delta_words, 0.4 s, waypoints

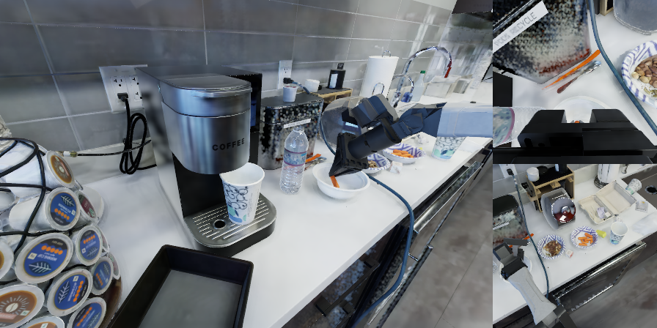R 264 334 537, -34 72 61, 94 30 17, 9. Camera 380, 1 49 87, 100 -2 0

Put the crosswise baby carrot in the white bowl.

R left 6 down 11 near 6 tipnear 2 ccw 1 close 3
